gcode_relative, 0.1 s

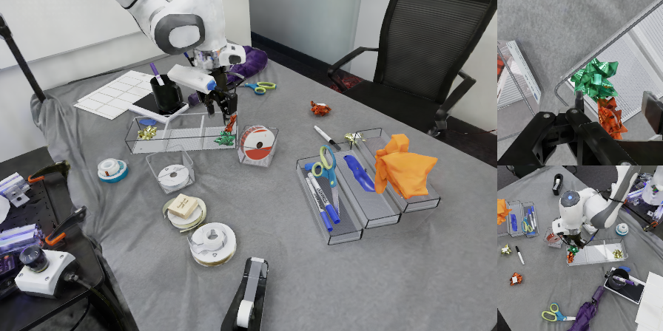R 625 -56 91, -1 0 -100, -24 97 0, 59. Camera 259 -752 602, 41 62 -67, 80 -59 -6

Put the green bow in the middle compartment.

G91 G1 X2.2 Y-0.7 Z-6.3 A-0.7 B-0.2 C0.0 S60.0
